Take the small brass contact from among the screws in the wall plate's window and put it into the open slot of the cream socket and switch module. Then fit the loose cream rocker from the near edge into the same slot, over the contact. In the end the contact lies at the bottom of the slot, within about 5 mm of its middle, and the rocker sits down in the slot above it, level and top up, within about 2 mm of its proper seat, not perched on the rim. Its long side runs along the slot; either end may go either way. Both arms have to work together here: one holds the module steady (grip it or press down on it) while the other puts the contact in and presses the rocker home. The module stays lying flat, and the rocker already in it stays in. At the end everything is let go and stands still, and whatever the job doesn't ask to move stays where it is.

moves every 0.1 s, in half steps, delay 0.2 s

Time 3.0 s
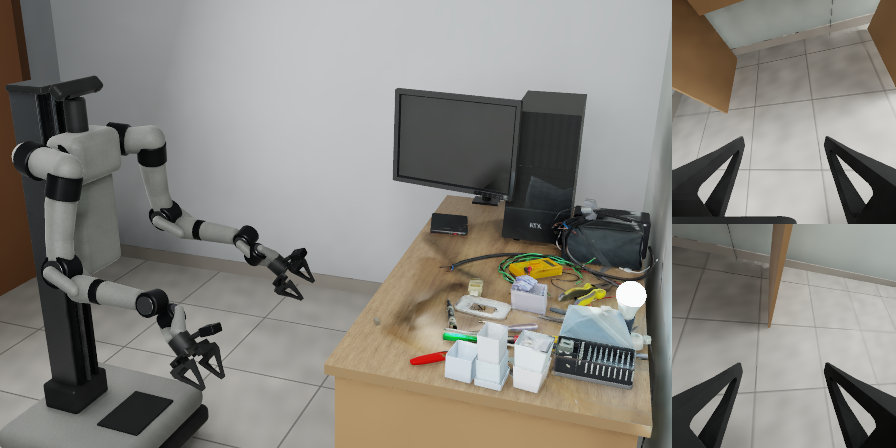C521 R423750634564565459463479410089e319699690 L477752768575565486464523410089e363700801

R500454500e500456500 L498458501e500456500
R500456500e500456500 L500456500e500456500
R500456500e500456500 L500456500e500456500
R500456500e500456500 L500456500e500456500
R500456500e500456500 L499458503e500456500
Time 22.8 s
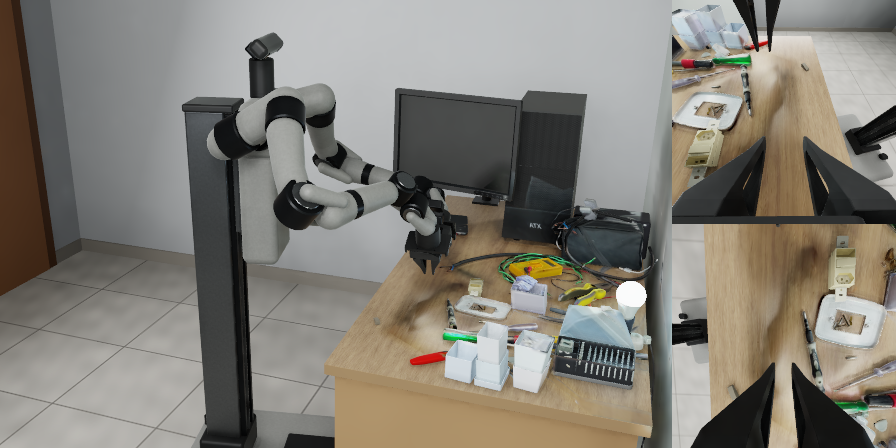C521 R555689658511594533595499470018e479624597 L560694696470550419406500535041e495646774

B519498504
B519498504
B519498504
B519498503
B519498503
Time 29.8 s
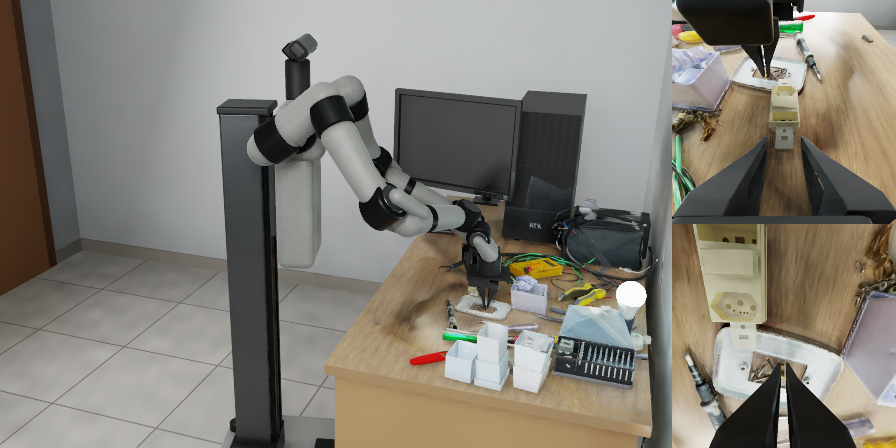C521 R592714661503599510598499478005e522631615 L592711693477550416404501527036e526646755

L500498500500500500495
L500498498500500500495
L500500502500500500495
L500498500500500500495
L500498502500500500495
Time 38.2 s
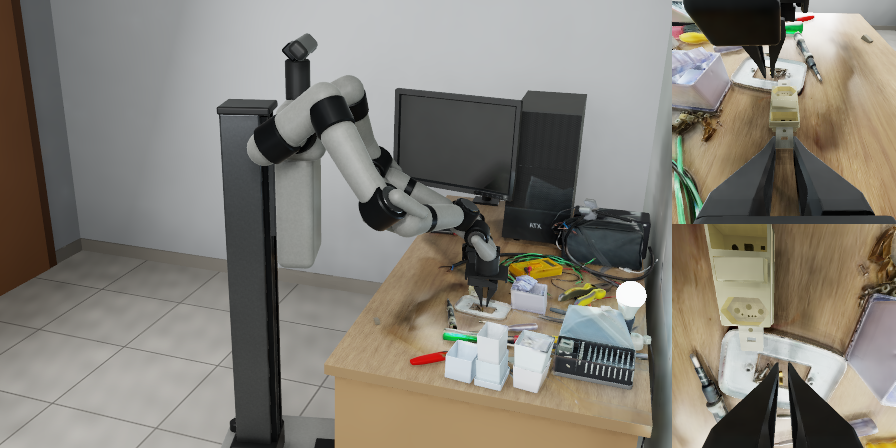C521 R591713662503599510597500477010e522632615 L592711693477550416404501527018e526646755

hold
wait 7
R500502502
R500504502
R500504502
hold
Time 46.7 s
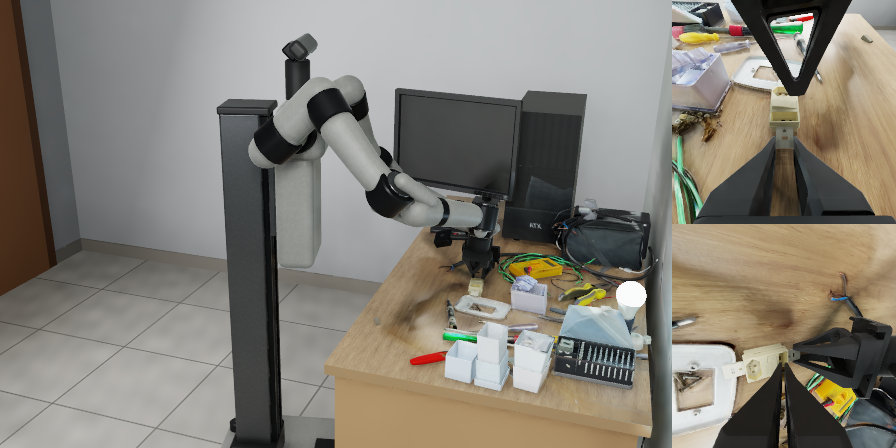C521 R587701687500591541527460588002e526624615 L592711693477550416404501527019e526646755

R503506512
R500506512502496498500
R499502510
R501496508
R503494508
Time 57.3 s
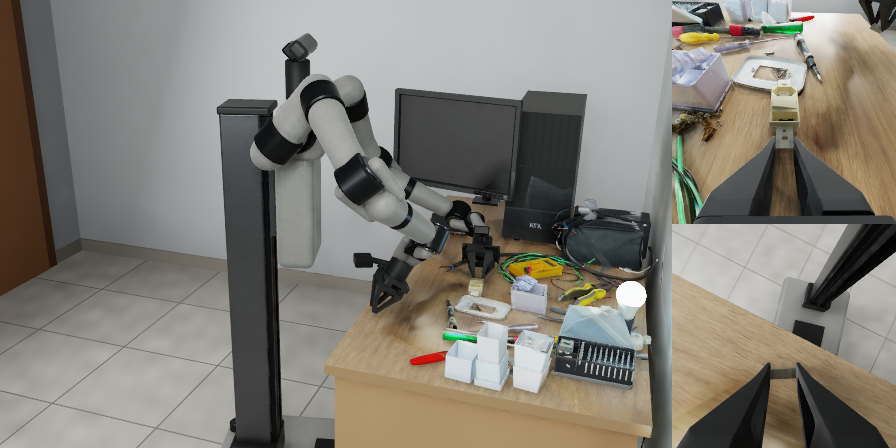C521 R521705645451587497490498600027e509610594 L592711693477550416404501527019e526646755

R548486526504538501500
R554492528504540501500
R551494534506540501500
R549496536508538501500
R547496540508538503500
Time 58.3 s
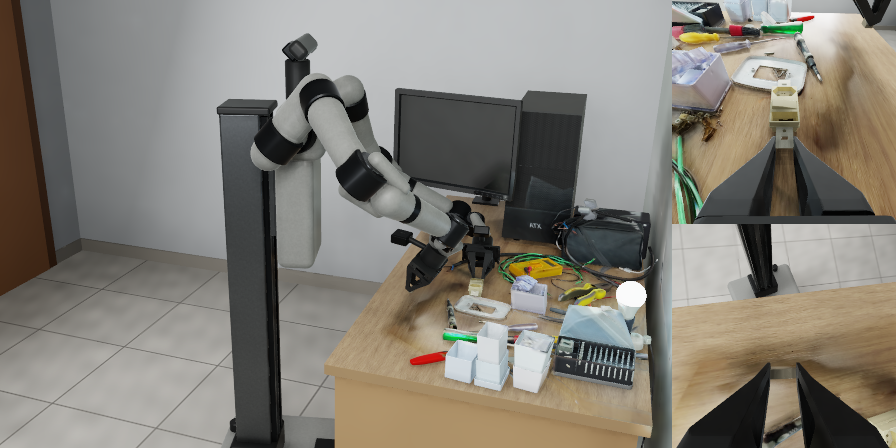C521 R544699659459585533552491585027e510608594 L592711693477550416404501527019e526646755

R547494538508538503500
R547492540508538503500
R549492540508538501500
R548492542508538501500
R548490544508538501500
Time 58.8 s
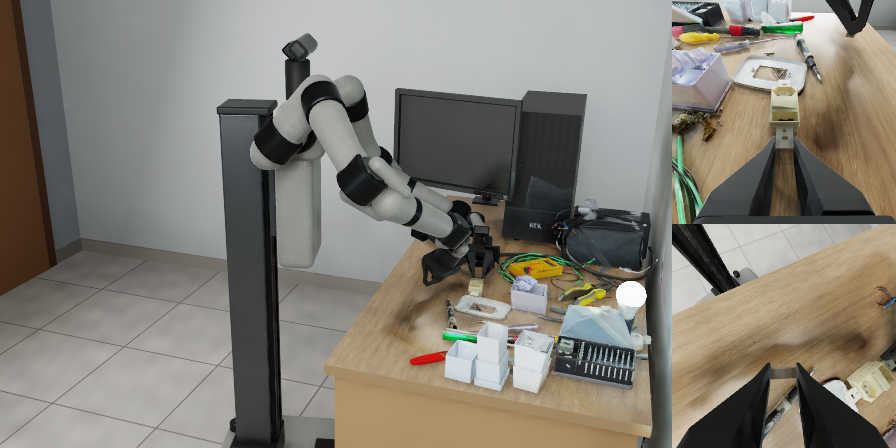C521 R557698666473583549578489561027e510611594 L592711693477550416404501527019e526646755

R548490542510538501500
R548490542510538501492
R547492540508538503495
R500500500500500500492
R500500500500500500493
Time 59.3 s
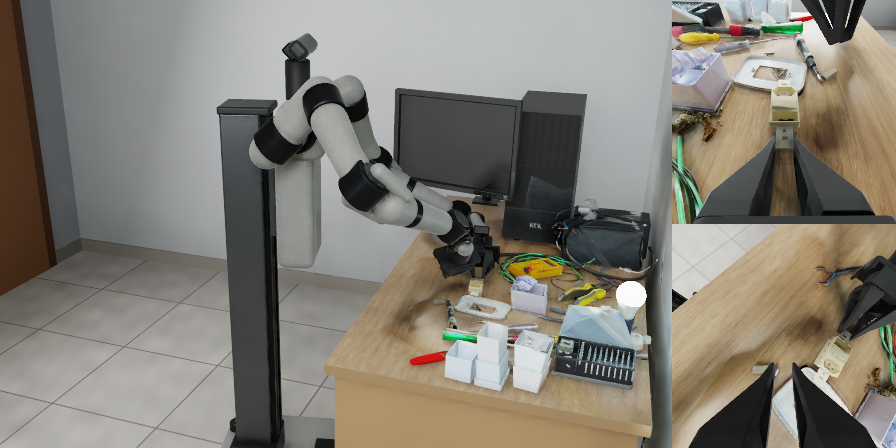C521 R570697674492580560594487530017e511614596 L592711693477550416404501527019e526646755

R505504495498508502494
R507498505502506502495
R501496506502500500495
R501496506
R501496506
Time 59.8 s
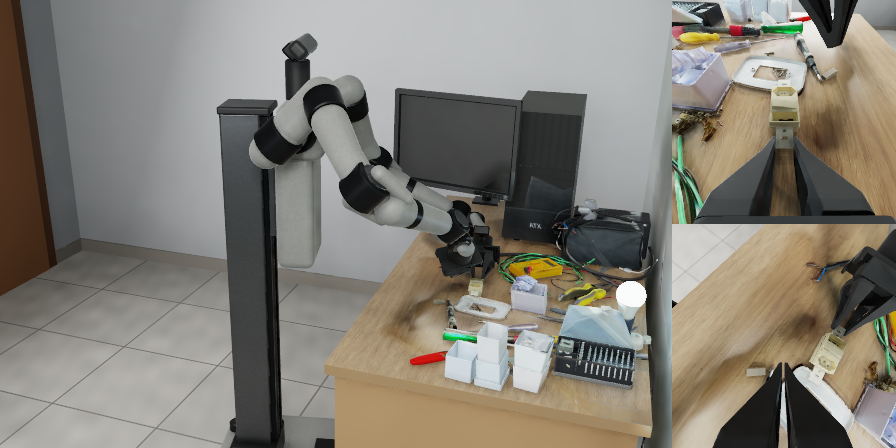C521 R571698674494580560595487527001e511615596 L592711694477550416404501527019e526646755

R501496506
R483508496493498505519
R468518488483496510519
R469516490485496508515
R476514489487494506522
R480514486487494506521
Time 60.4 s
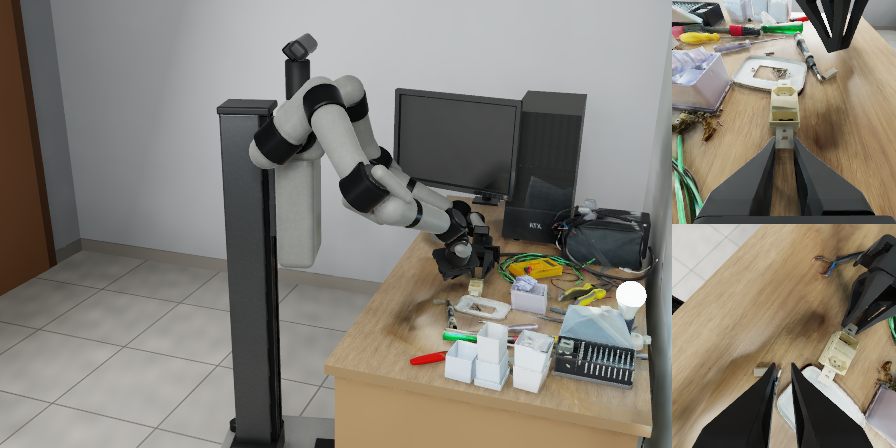C521 R568700674491582556596492527017e511615596 L592711694477550416404501527019e526646755

R476516487485496506512
R479514491489496505500
R487510496494496503500
R493512495
R493516495
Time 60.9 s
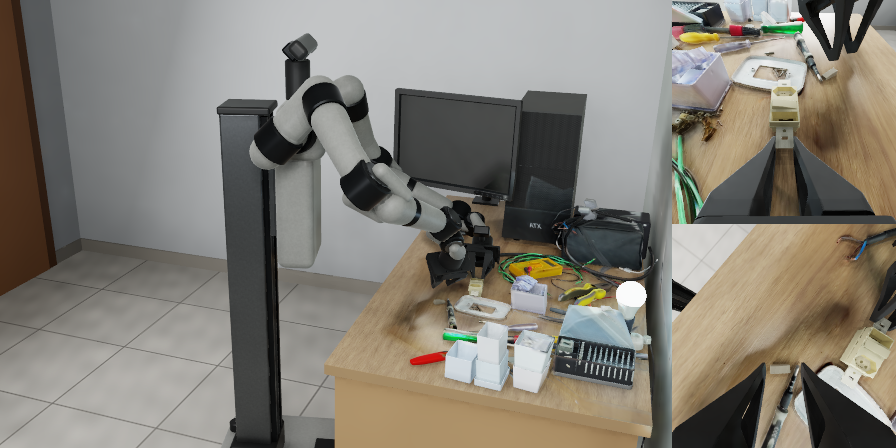C521 R564703672486586549595498530038e512614596 L592711694477550416404501527019e526646755

R491520495
R490522497
R490516499
R494508499
R496504499
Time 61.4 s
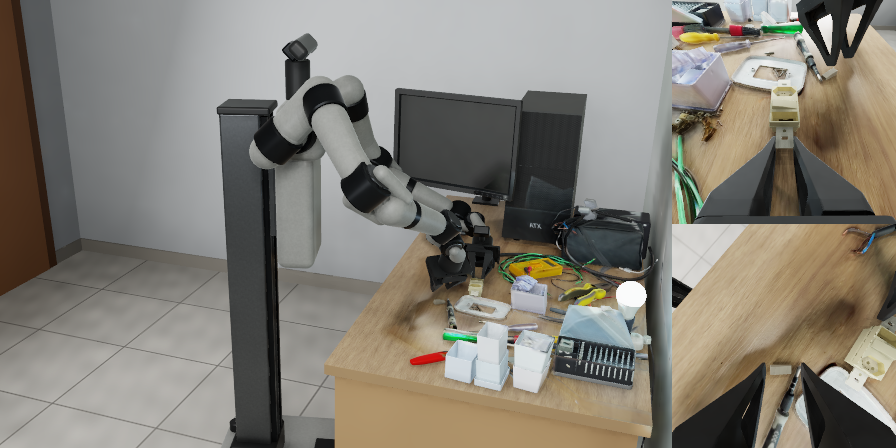C521 R563706671486587548595499530038e512615597 L592711694477550416404501527019e526646755

R496504499
R496504497
hold
hold
hold
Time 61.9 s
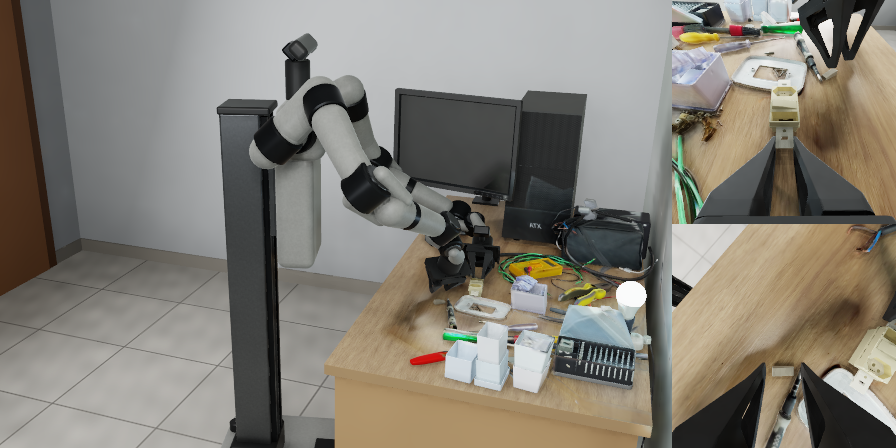C521 R563707671486587547595499531038e512616597 L592711694477550416404501527019e526646755

hold
R498510498
R500518496498502500500
R498516498
R498512502
R500512502
R500512500
R500510504
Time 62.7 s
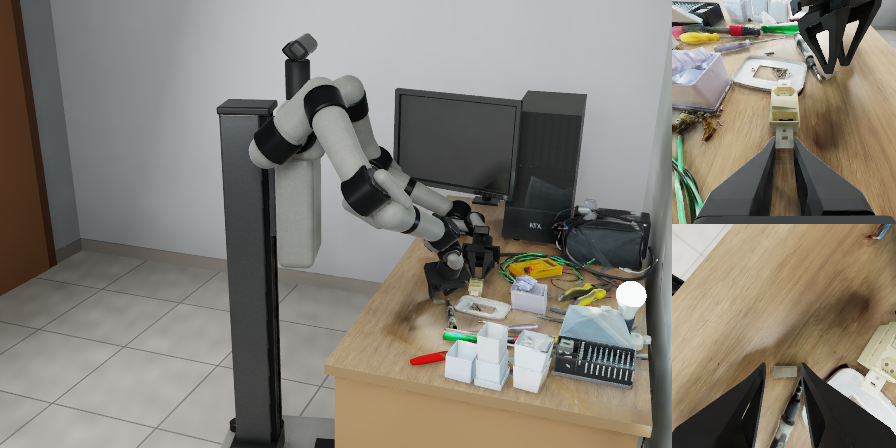C521 R562711670486587546595499530038e512617598 L592711694477550416404501527019e526646755

R503510506
R502506504
R502500504
R504496503
R506496503
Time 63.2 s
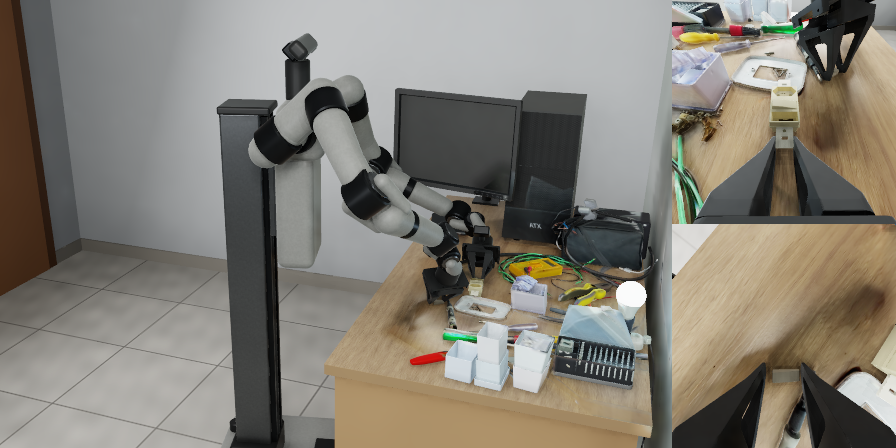C521 R561714670485587546595500530038e512619598 L592711694477550416404501527019e526646755

R506496503
R504496503
R504496503
R504496501
R504498500
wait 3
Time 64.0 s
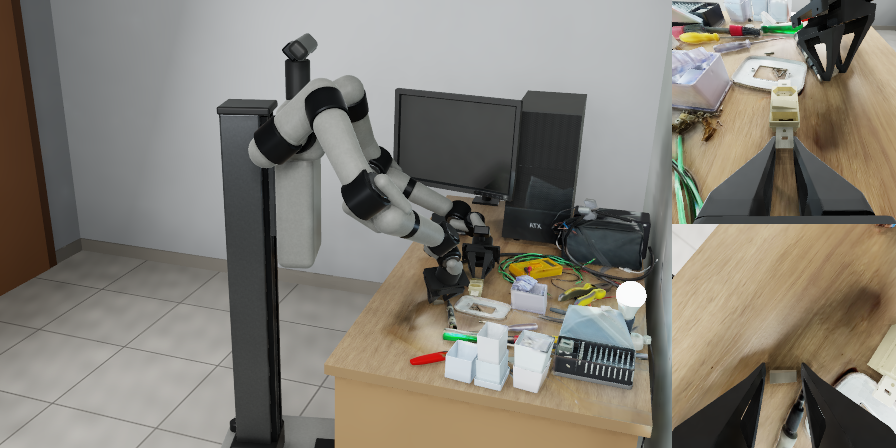C521 R562714671486587547595500530038e512620599 L592711694477550416404501527019e526646755

R500498500500502500495
R500498500500502500495
R500498500500500500492
R500498498500500502492
R498498500500500502492
R498498500500500500492
R498500500500500500495
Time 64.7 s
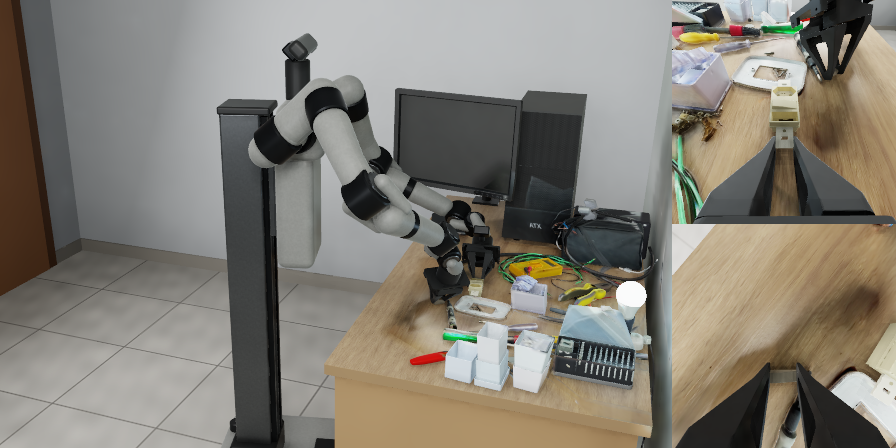C521 R562714671486587547595499530028e512620599 L592711694477550416404501527019e526646755

R498500498500500502495
R496500500500500502506
R498498500
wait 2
R500466500
R502432502
R524424511503508496500
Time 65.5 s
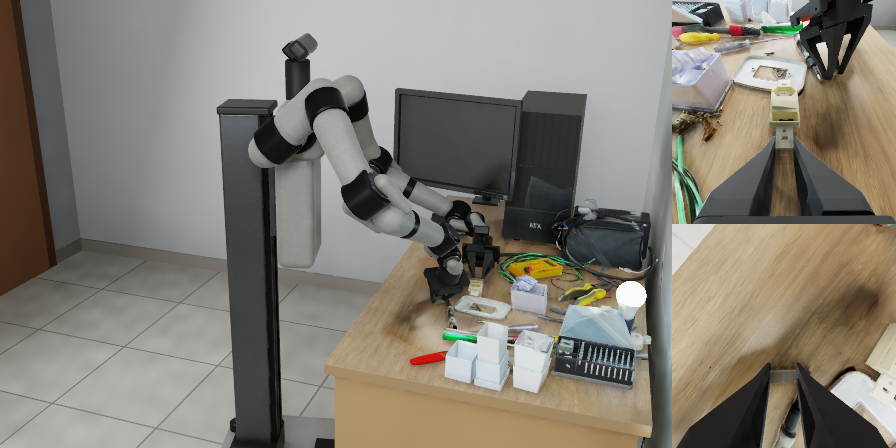C521 R562713671486587547596500530027e512619598 L592711694477550416404501527019e526646755

R544438517505518493500
R556462527511528493500
R559476537513532490500
R560484545515532490500
R553486552517530492500
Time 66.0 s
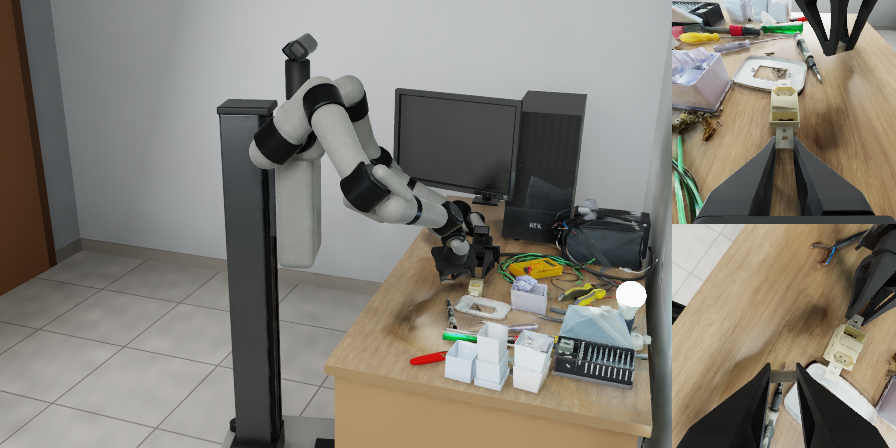C521 R570700675495585553599496516027e512616597 L592711694477550416404501527019e526646755

R557486549517532492500
R558486545515534492500
R534492530510520497500
R529496525508518497500
R539496521509522495500
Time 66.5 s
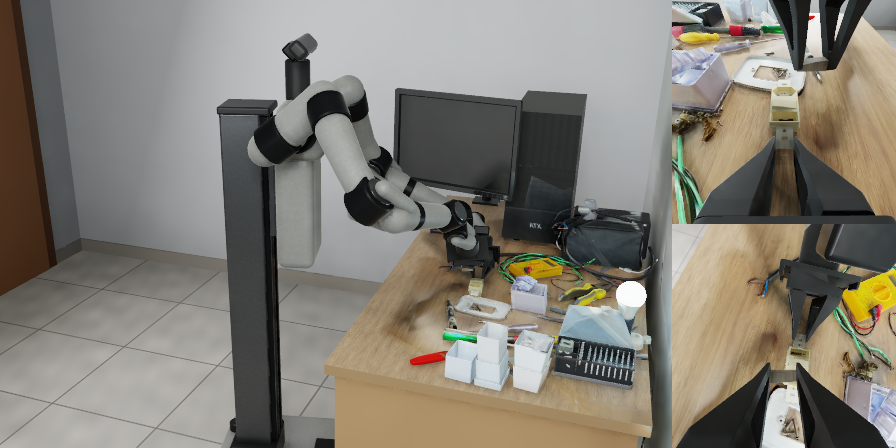C521 R583696686516577562599489488027e514624601 L592711694477550416404501527019e526646755

R539494525509522495500
R521496520506512497500
R516506512504506498500
R517514504502506498500
R515516504
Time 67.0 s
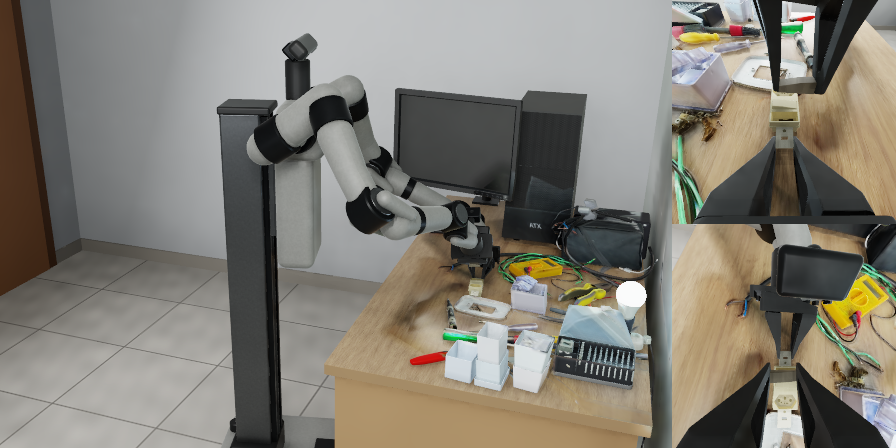C521 R589696691525572564596489475027e515630605 L592711694477550416404501527019e526646755

R511508507
R511504505
R510506501
R508512499
R506514499
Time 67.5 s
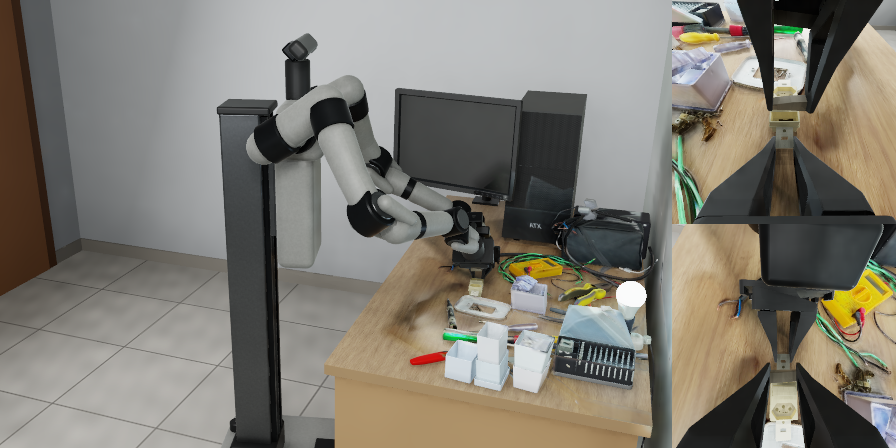C521 R591700692526572564596489473027e516632607 L592711694477550416404501527019e526646755

R506506501
R506500501
R508496499
R508496499
R506496499
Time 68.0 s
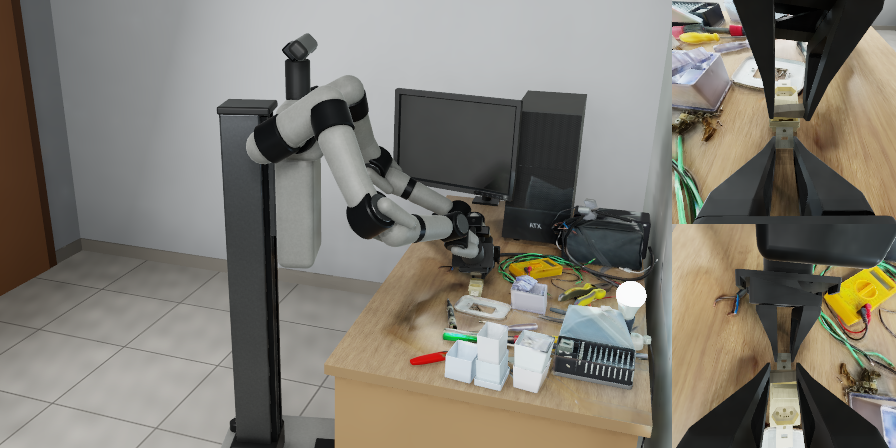C521 R591702692526572564596489473027e515634608 L592711694477550416404501527019e526646755

R506496499
R506498499
R504498500
hold
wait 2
R500502500
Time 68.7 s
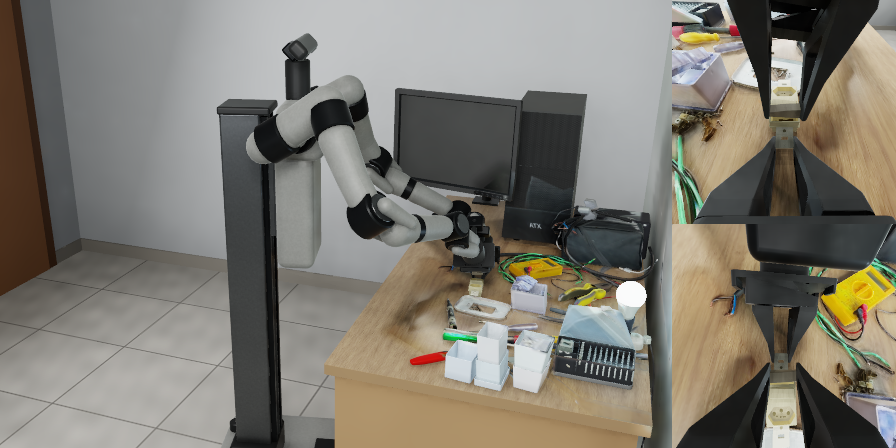C521 R592702692527572564595488473027e515634608 L592711694477550416404501527019e526646755

R500504500
R500508498
R500508498
R500508500
R502508500
R502508500
R500508500
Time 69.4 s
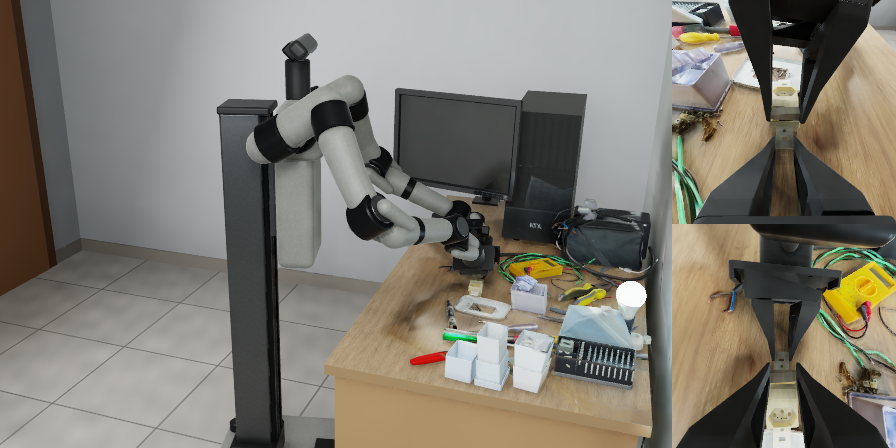C521 R591704691527572564595488473027e515634608 L592711694477550416404501527019e526646755

R500504500
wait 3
R500500498
R500502496
R499504492
R497506490
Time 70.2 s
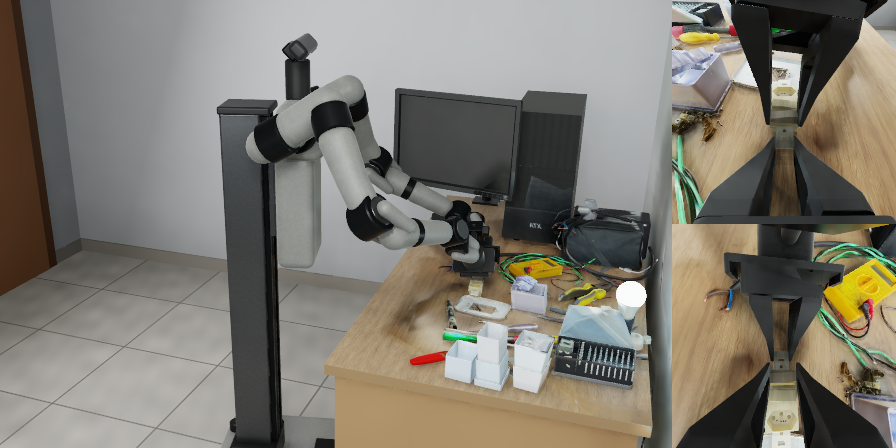C521 R592705691528572564595488472027e515635609 L592711694477550416404501527019e526646755

R495504495
R497504492
R497504492
R497504492
R497504492
R495504495
R496504499
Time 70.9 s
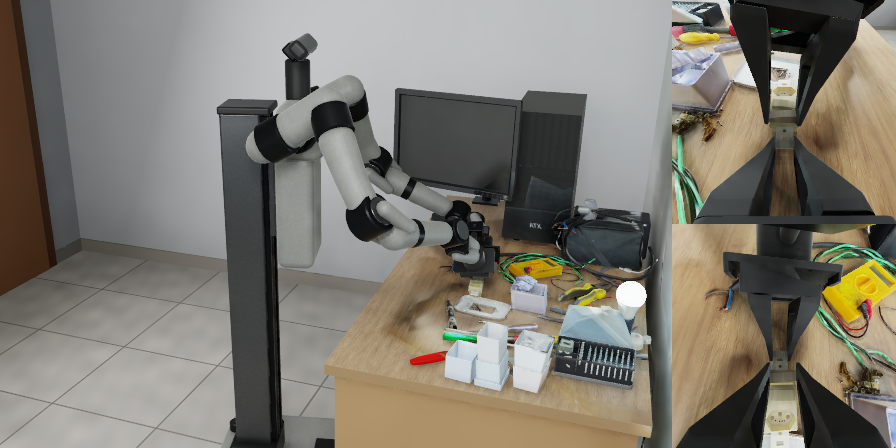C521 R592705691528571564595487472027e515635609 L592711694477550416404501527019e526646755

R496502499
hold
R494502499
R492502497
R491500495
R491500495
R491504495
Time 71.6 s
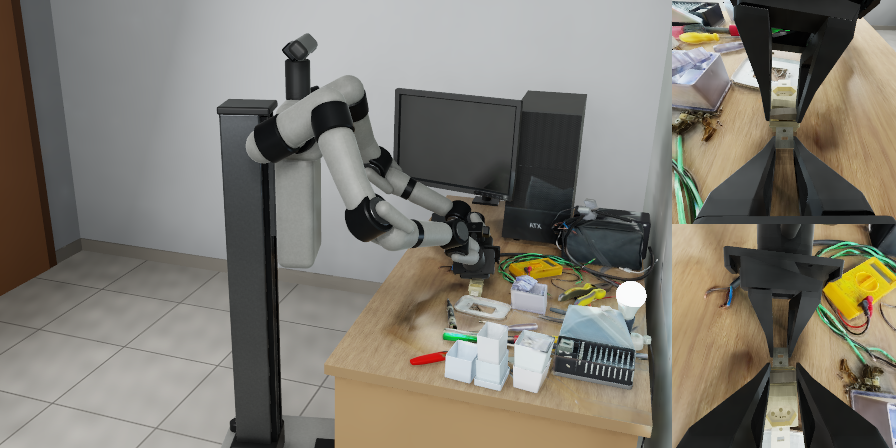C521 R591706690528571564595488472027e514635608 L592711693477550416404501527019e526646755

R491506495
R494504497
R496504497
R496504499
R496504499
R494504499
R496504497
R496504497
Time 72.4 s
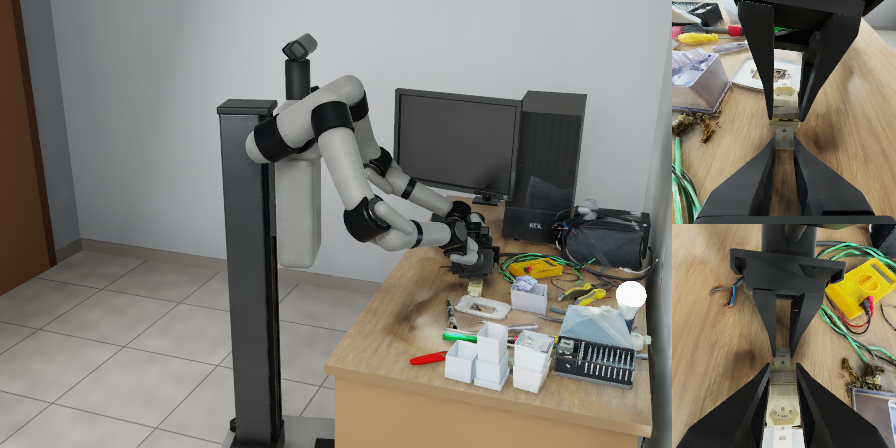C521 R591705690528571565595487473027e514635607 L592711693477549416404501527019e526646755

R496504499
R496506499
R496510499
R496508499
R496508499
R496508499
R496508499
R496508499
R496508499
R496508499
R496508499
R498506498500500502514
R496508499498500502511
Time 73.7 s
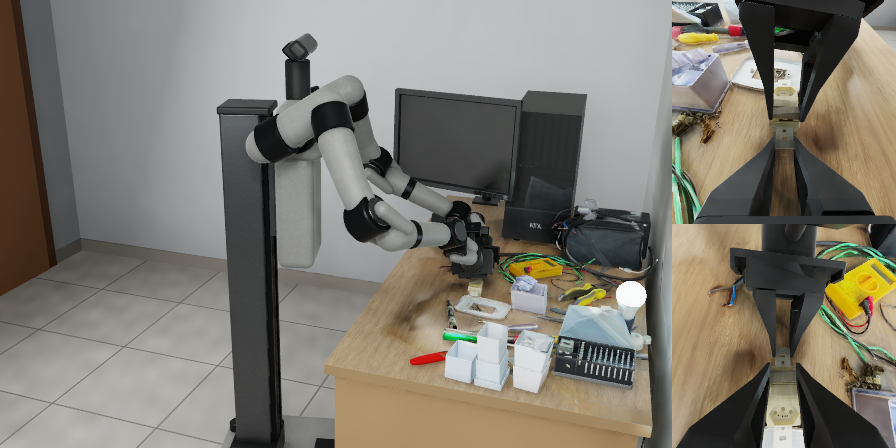C521 R591706690528571565595487473027e514635607 L592711693477549416404501527019e526646755

R496506500498500502507
hold
R500498504
R500498504
R500488504
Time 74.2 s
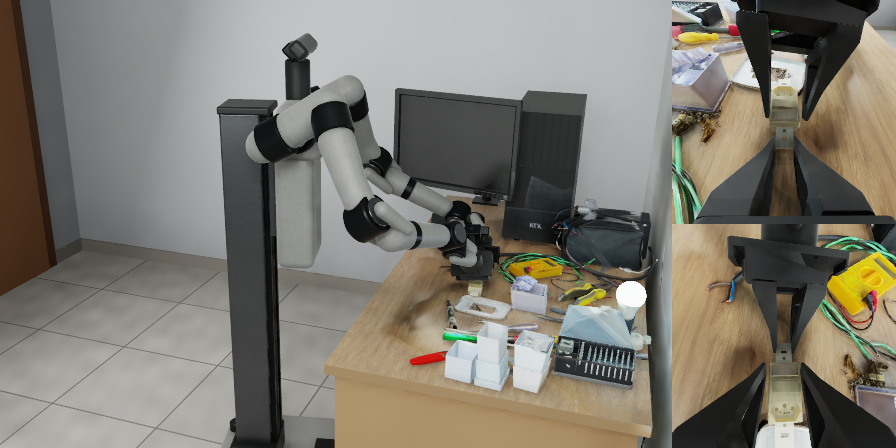C521 R590707689528572564595488472037e514635607 L592711693477550416404501527019e526646755

R502476504
R502468502
R506462503
R509466507
R511472511
R509476511
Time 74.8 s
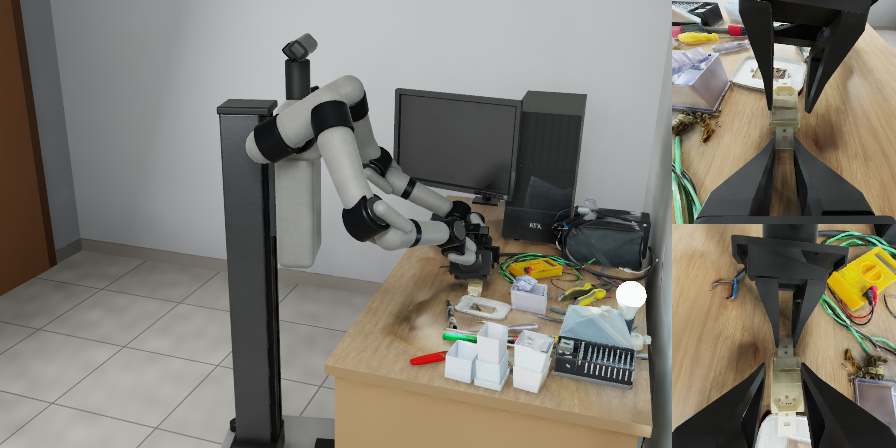C521 R589706688527573563595489472037e513634606 L592711693477550416404501527018e526646755

R509478511
R509476511
R511476511
R509480509
R507488505
R505492505
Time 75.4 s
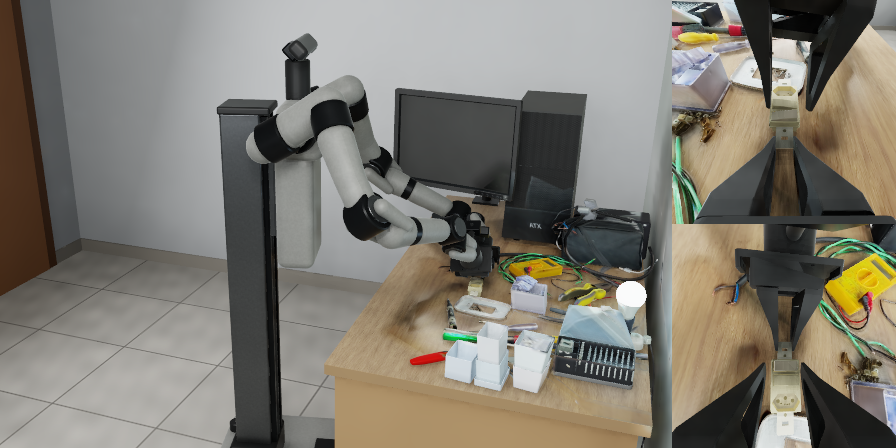C521 R589704688527573563595489472037e513634606 L592711693477550416404501527018e526646755

R504494503
R504494501
R504496500
R504496500
hold
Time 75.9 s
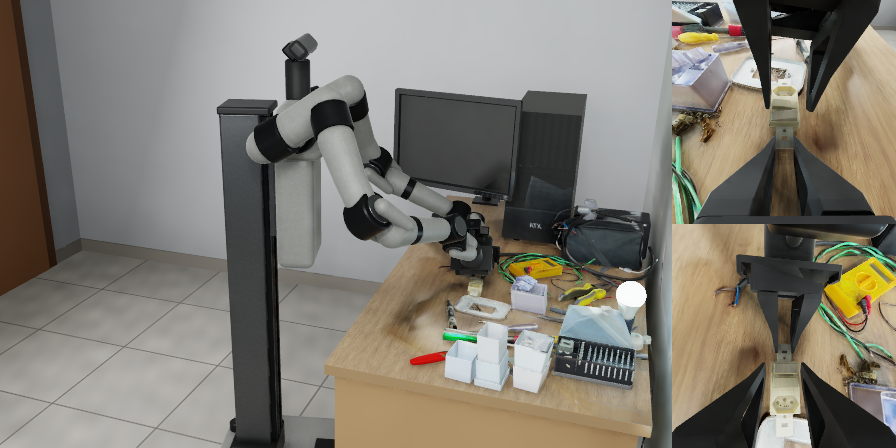C521 R590703689527572563595488473037e514633606 L592711693477550416404501527018e526646755

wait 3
R500500500500500500495
R500498500500500498495
R500498500500500500492
R500500498500500500492
R500500498500500500492
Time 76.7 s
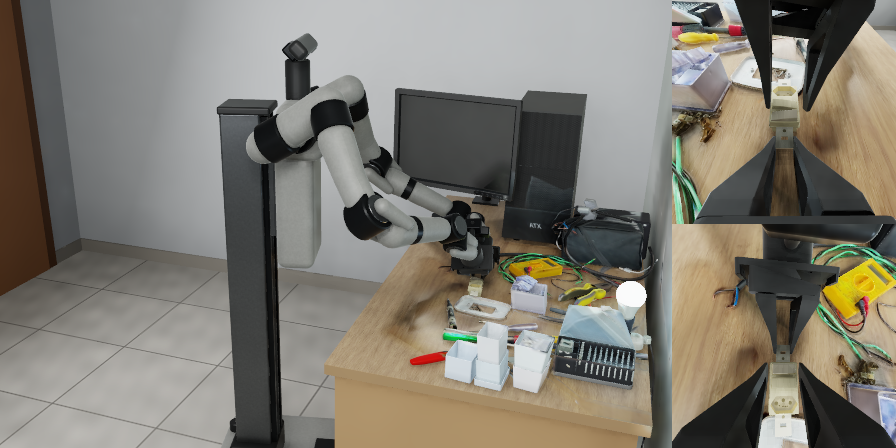C521 R590703689527572564595488472032e514633606 L592711693477550416404501527018e526646755

R500500498500500500492
R500500498500500500492
R500500500500500500492
R498500500500500500492
R498500500500500500494
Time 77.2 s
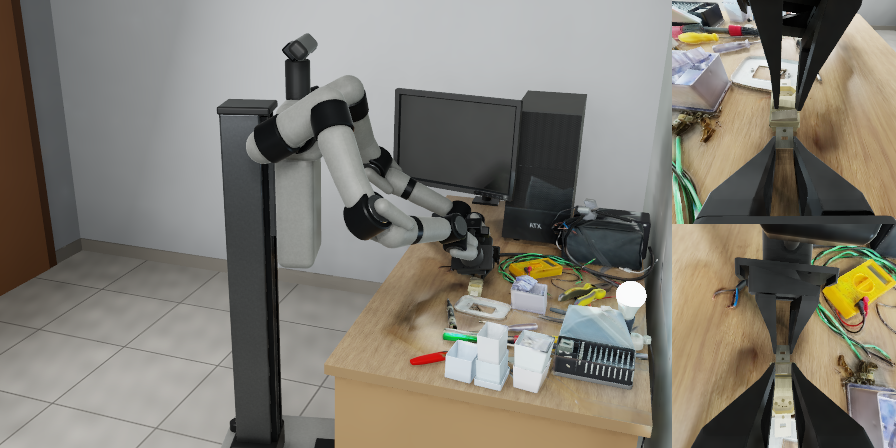C521 R590703689527572564595488472016e514633606 L592711693477550416404501527018e526646755

hold
hold
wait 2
R502504502
R504510503
R505510505
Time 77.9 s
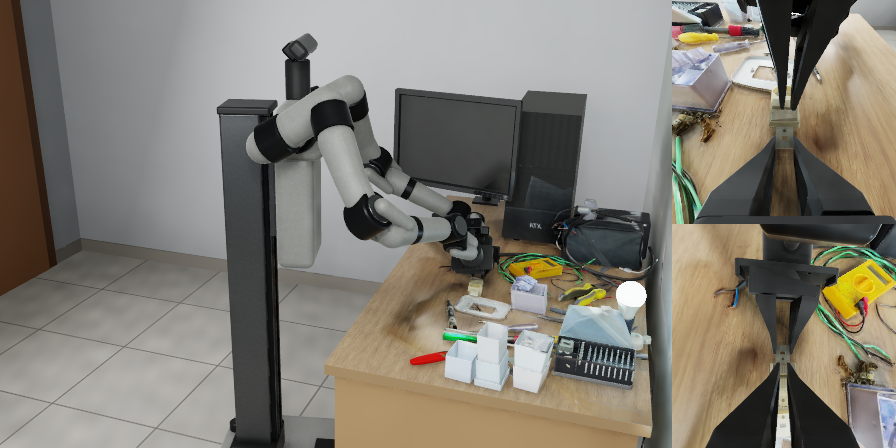C521 R590703689527572564595488472007e514633606 L592711693477550416404501527018e526646755

R500514502
R498516502
R500516500
R498516500
R498512500
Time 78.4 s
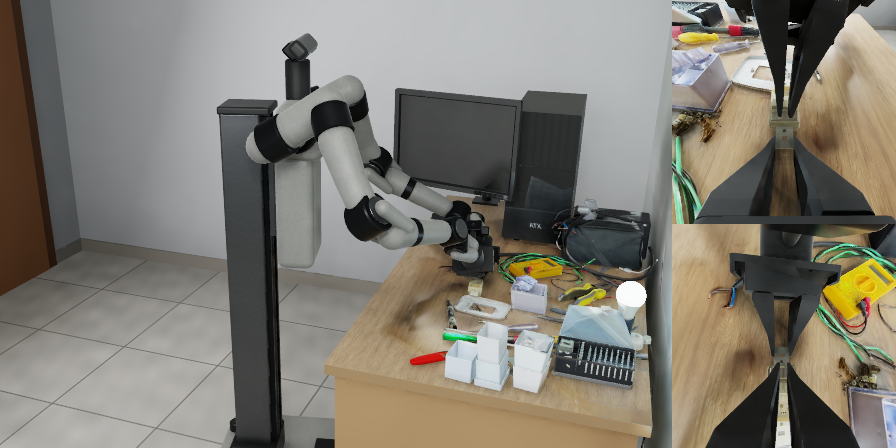C521 R591705690528572564595487473007e514635607 L592711693477550416404501527018e526646755

R496510499
R496510499
R496510499
R496510499
R496510499
R496508499
R496508499
R496508499
R496508499
R494494497 L500500500500500500514
R494478497
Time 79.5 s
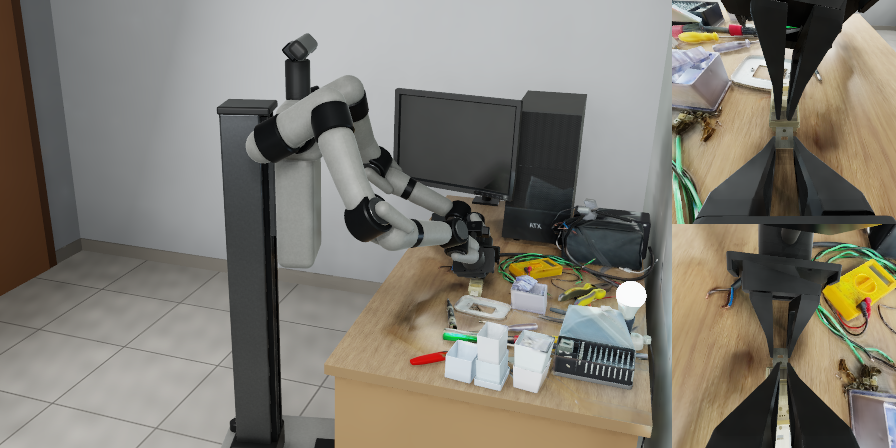C521 R591705690528571564595487473007e514635608 L592711693477550416404500527019e526646755

R492466487500502502508 L500498500500500500517
R493460479500500500508 L500498502500500500509
R496458466498500498518 L501482508500500500506
R495460462498502498514 L504466516
R493462463498502500521 L505456524
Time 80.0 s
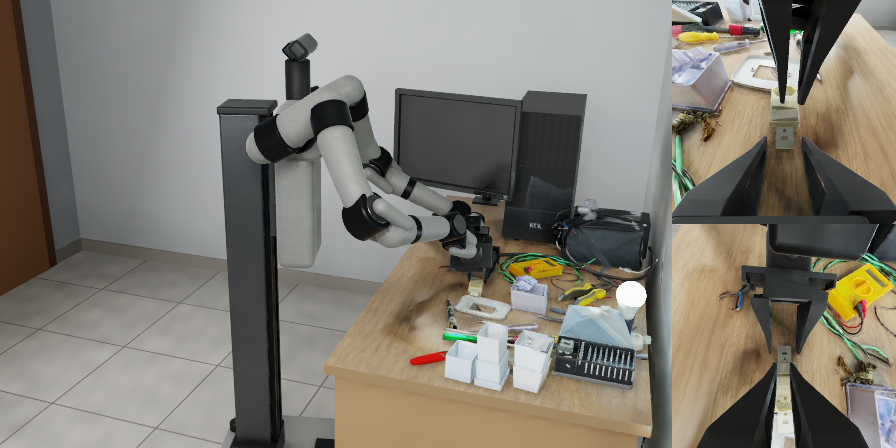C521 R589700688527571565595488473016e513633604 L592711694477549416404501527038e526645756

R495462462498500500515 L501458524
R501472474500500498508 L498476514e502476520
R502484488 L495494505e505484507
R500492498 L496502500
R500490502 L498504502
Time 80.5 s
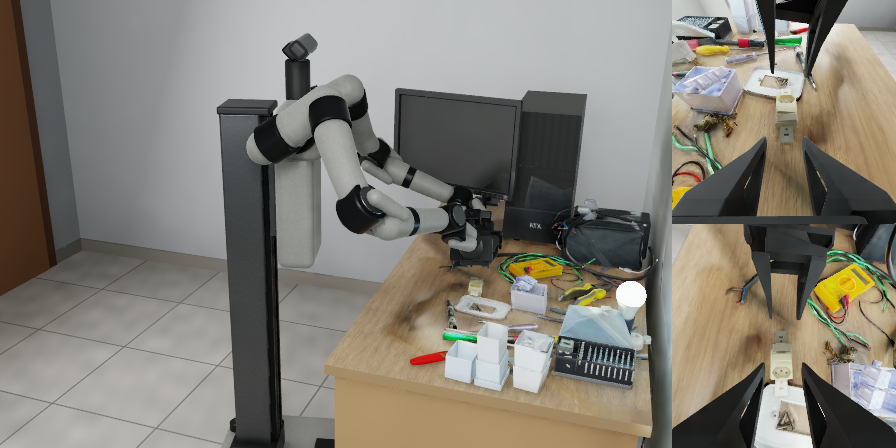C521 R588694681528572564595488472039e510627598 L594702698477550416404501527039e525641761

R502492500 L496504502
R502492500 L496504500
R502494500
R502494500
R502496500
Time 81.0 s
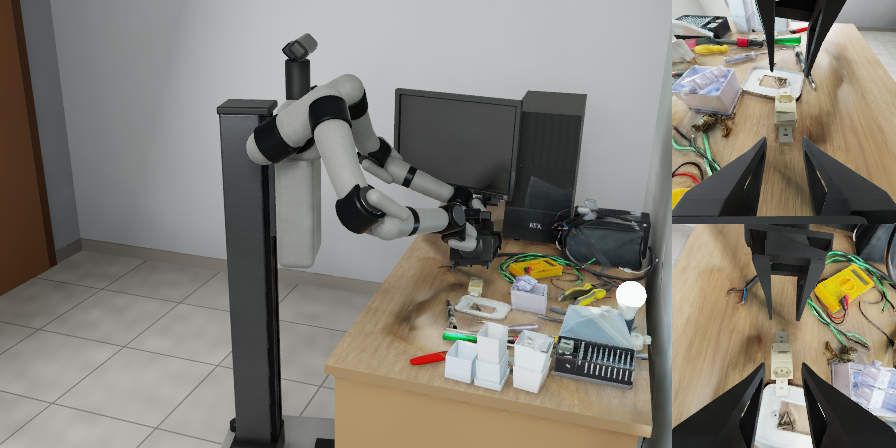C521 R587693681527572564595488472039e510627598 L594702698477550416404501527039e526641761

hold
hold
hold
hold
hold
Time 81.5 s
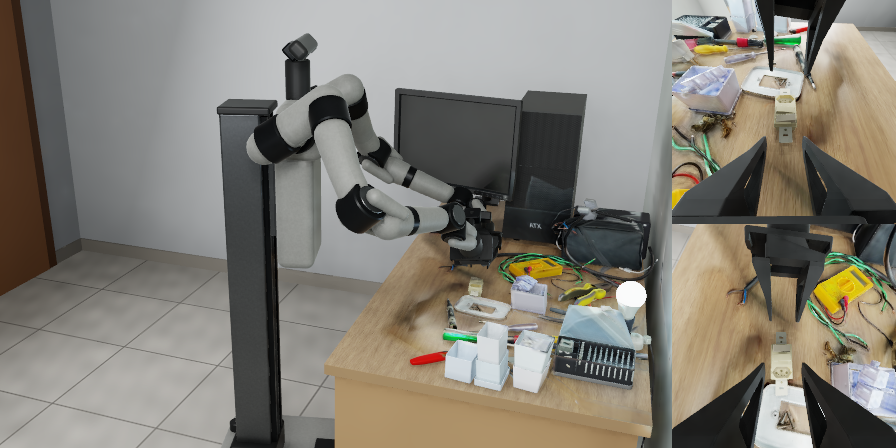C521 R587693681528572564595488472039e510627598 L594702697477550416404501527039e526641761

hold
hold
hold
hold
hold
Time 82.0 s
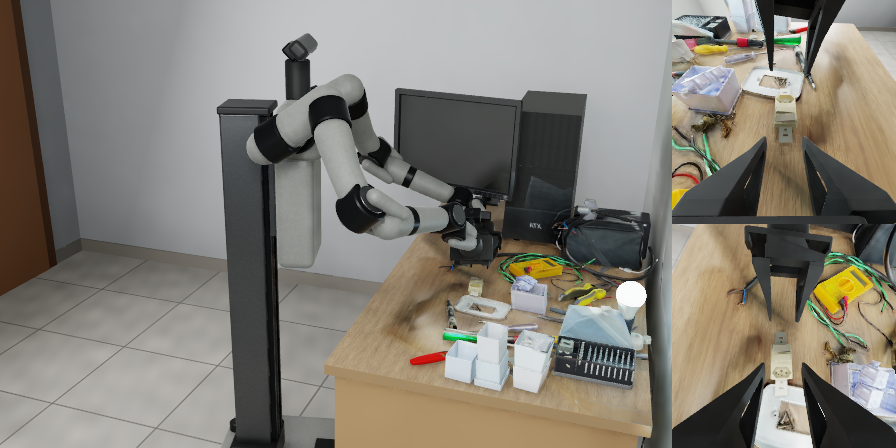C521 R587693681528572564595488472039e510626598 L594702697477550416404501527039e526641761

hold
hold
hold
hold
hold
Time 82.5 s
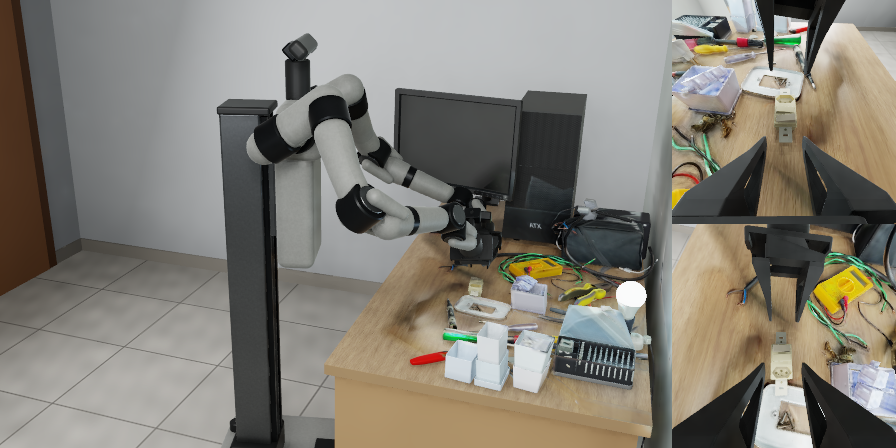C521 R587693681528572564595488472039e510626598 L594702698477550416404501527039e526641761

done
